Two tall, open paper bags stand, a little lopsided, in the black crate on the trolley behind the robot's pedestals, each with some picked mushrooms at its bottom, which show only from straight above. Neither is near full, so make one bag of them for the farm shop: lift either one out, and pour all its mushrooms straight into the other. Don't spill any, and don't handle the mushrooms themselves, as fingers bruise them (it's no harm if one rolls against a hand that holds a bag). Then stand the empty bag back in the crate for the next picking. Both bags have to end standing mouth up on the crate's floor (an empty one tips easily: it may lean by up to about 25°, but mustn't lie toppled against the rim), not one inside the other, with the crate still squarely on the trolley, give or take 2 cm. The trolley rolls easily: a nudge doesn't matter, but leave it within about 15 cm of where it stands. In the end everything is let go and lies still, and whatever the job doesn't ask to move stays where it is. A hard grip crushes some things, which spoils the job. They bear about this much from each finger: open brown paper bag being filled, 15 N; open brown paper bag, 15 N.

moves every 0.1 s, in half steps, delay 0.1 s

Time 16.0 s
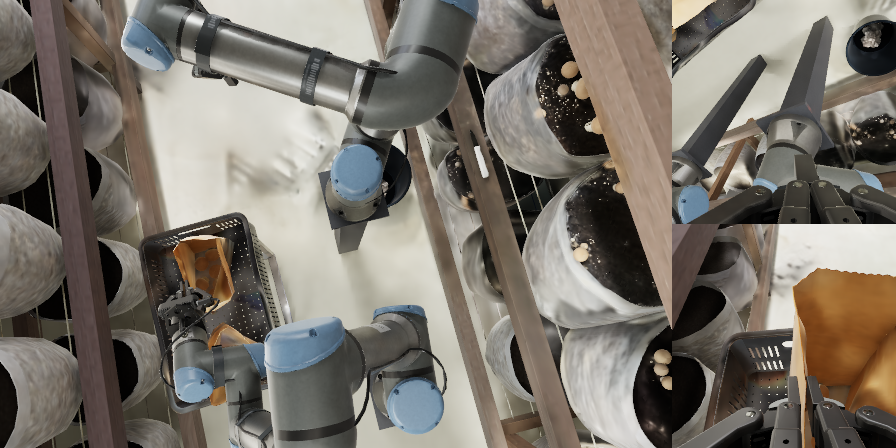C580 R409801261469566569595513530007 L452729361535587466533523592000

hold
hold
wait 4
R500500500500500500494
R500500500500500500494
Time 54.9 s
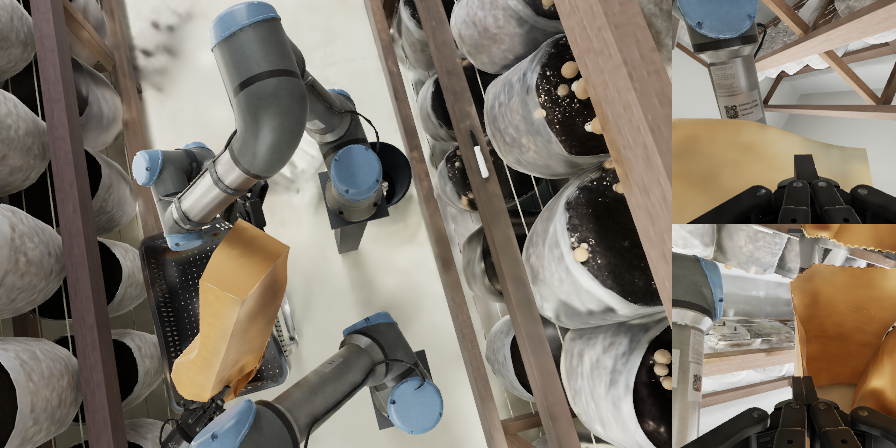C580 R446768204562493578424522562002 L471740275560468427535428560000

R510478509486502505498 L519518517486502505500
R510476511485502509498 L519520517486502507500
R512472511485502509498 L518522519485502509500
R510474511485502509498 L518522519486502507500
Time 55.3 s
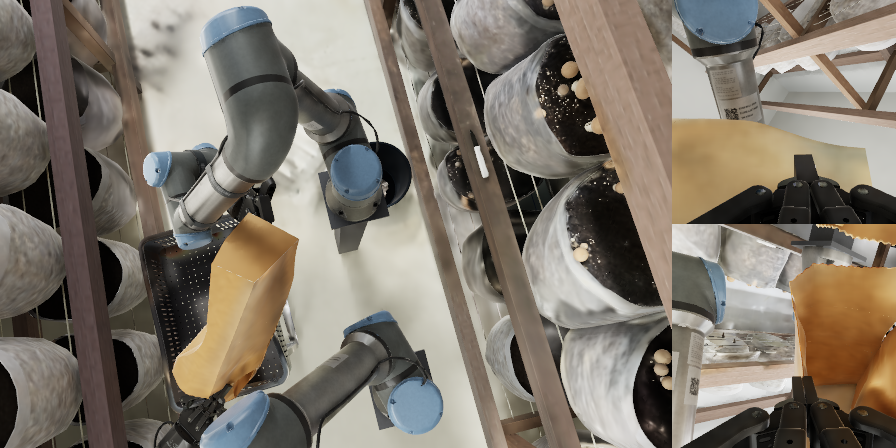C580 R447764205563502578425525561002 L475743278561464429538435566000

R512474511485500509498 L518522519486502507500
R506484508490500508498 L512514511490500506500
R506480510490502508498 L510516511490502508500
R504478509487502509498 L510520511489502510500
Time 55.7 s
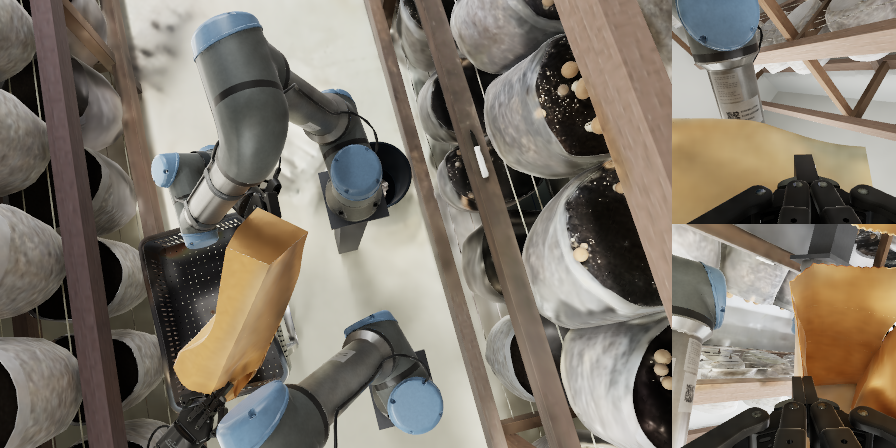C580 R449760207563511577424526559002 L477746281562461432541442570000

R505470514485502513498 L515526514485502513500
R505470514484502515498 L515526514485502513500
R503478511489502512498 L512520511487502509500
R500478510487504511498 L508520508489504510500
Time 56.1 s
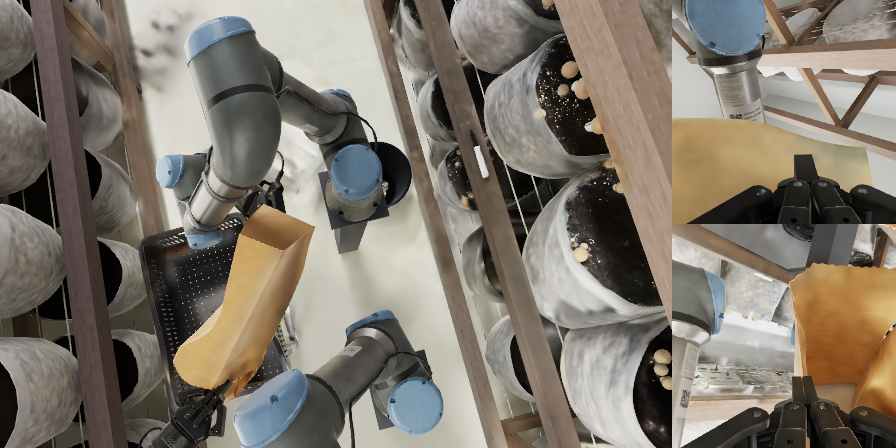C580 R450755209563522575423525558002 L480750283564460434546452574000

R495478511487504511498 L504522507489506512500
R492472515484506515498 L506526508486506513500
R492472515486506515498 L506528508486506513500
R493480511491504510498 L505520505490504508500
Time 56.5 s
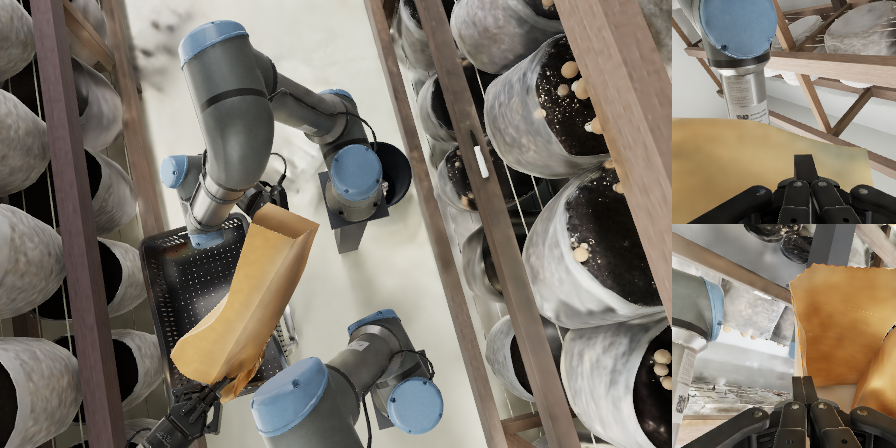C580 R449751211563532571422524558002 L481754284565460435552461576000

R489482510491506510498 L502518500491506510500
R485482511491506512498 L499520498489508510500
R480476514488508516498 L497526497488510514500
R481476512488508516498 L495526497488510514500
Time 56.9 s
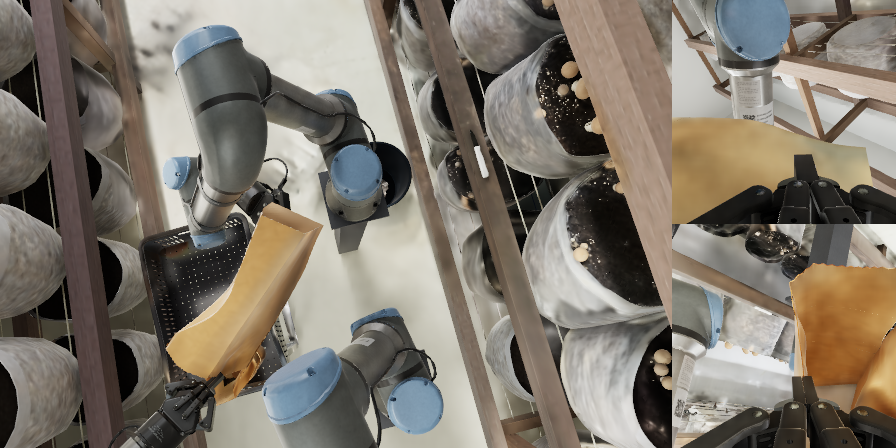C580 R447748213563541566423522560002 L481758285565460435557470576000

R485482509491506512498 L497520497491506510500
R485484509491508512498 L493520494491506510500
R482482508491508512498 L492522492491508510500
R475478510488510516498 L488524489490510514500
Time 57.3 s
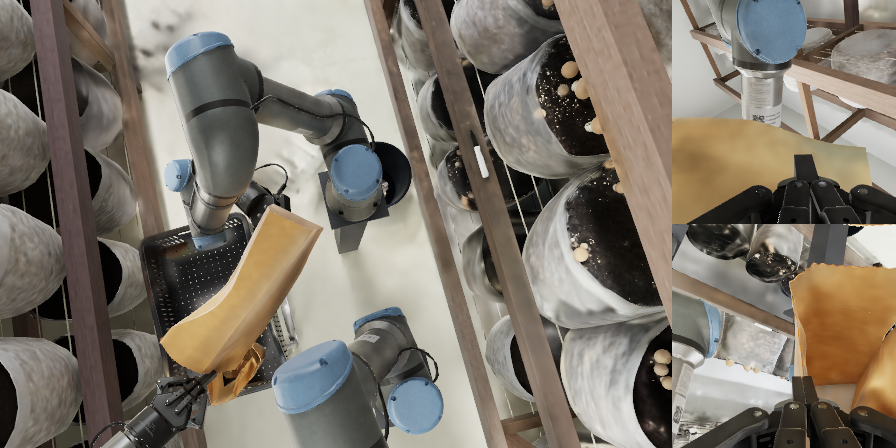C580 R444745214562549561424520562002 L480761284565461435563479575000

R477478509490510516498 L490524489490510514500
R484484508491508512498 L492518492493508511500
R482482506493508513498 L490518489493508513500
R480480505493508513498 L487520485493508513500
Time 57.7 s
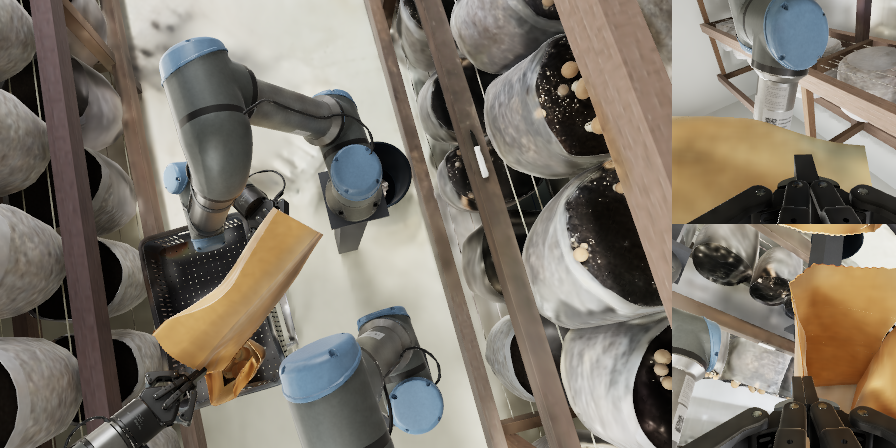C580 R440741216561558554426517565002 L478765282564462433568488572000

R476476506492510517498 L484524482490510516500
R476478506490510516498 L484524482490510514500
R483484504493508513498 L487516486493506511500
R483482504492508508498 L488514483494504509500
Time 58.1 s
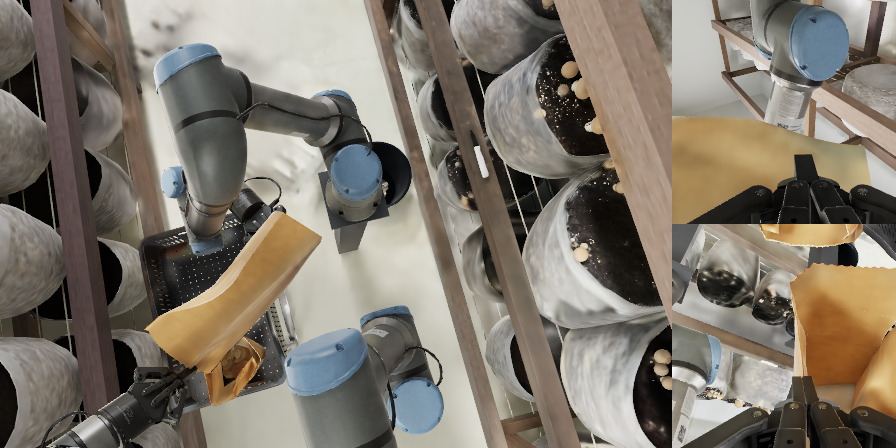C580 R436738217558566547428514568002 L476769279564464432573499568000

R483480502490508508498 L486512480492504508500
R476476504487508509498 L483516475489506510500
R477480503487508509498 L483516475490506508500
R476480504489508510498 L483516475490506508500
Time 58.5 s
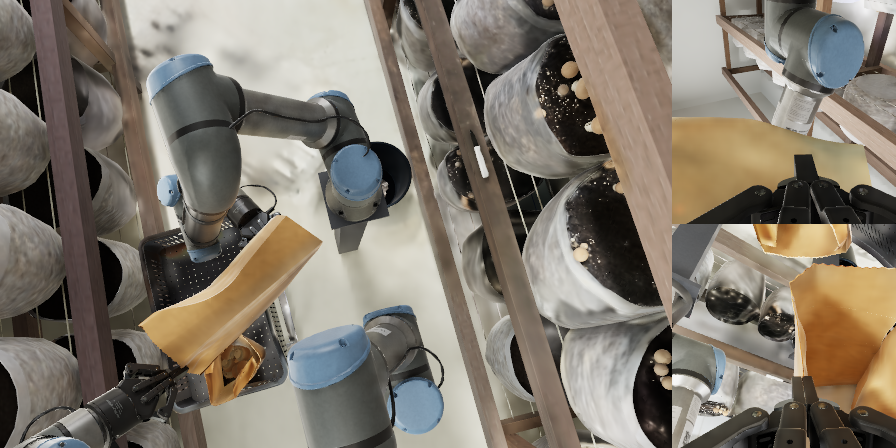C580 R432734217557572540431515571002 L473771276564464432575507566000

R483486502492506506498 L488512481492506506500
R486484499492506506498 L488508481494504507500
R489482495492504506498 L487508476496502509500
R489478495490506508498 L482508471493500511500
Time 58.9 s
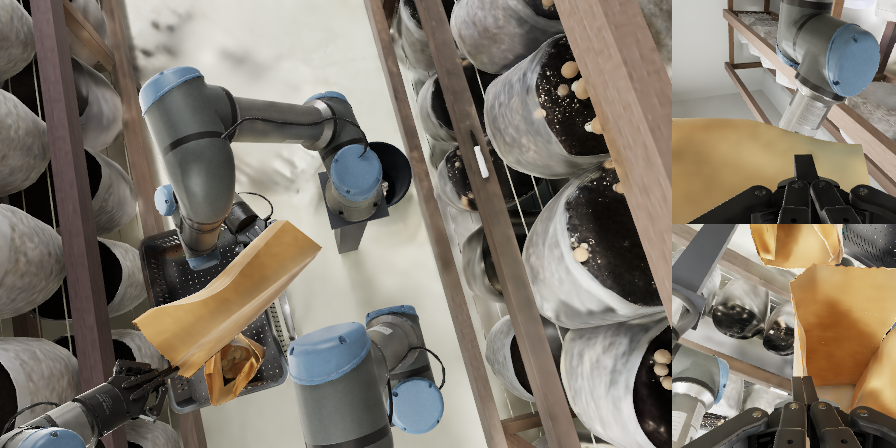C580 R429731217555576534433516573002 L471773272563464432576513563000

R489478495490504508498 L484508471493500511500
R486474497490506508498 L484508473494500509500
R487474495490506508498 L484508473494502509500
R491480496492504506498 L485508478494502507500
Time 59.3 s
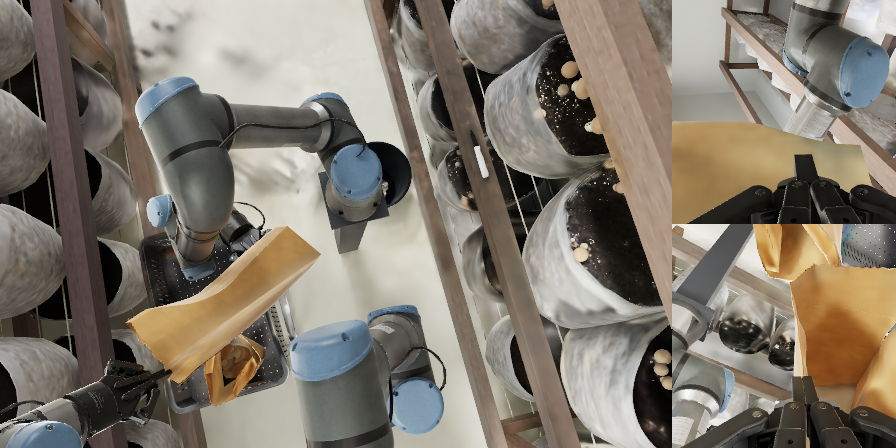C580 R427727216552581527435518574002 L468774267566465433575521563000

R493482494492502506498 L487506476494500509500
R496480493492502508498 L488504474496498509500
R496472491491504510498 L485502470495498511500
R496474491492504508498 L484500471496498509500
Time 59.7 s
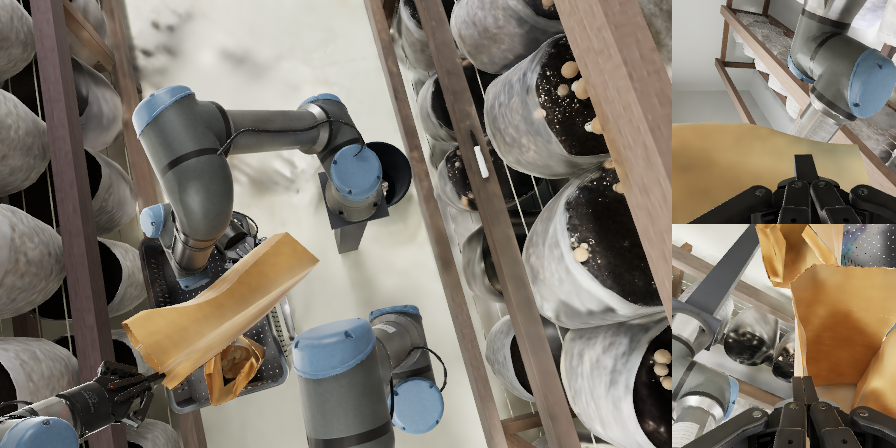C580 R426724215550584522436519574002 L465775262568467434574528562000

R496474491492502508498 L484500471495498511500
R496474491492502508498 L484500471495498511500
R497474489492502508498 L485502470495500511500
R496478493494502507498 L489500479496500507500
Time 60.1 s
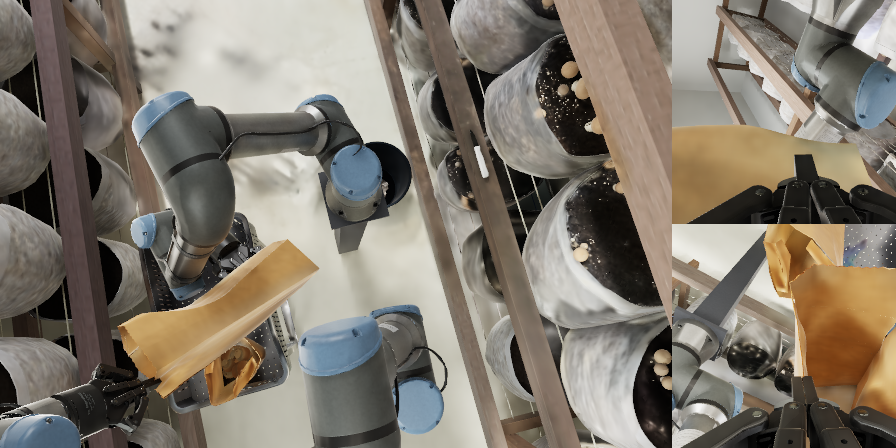C580 R425720213546587517436519574002 L462775257571469436571534562000

R499478494494502507498 L489498479496498507500
R501476494492502508498 L487498476496498509500
R500470490491502510498 L484496471495496511500
R500470490492502508498 L486496472497498512500
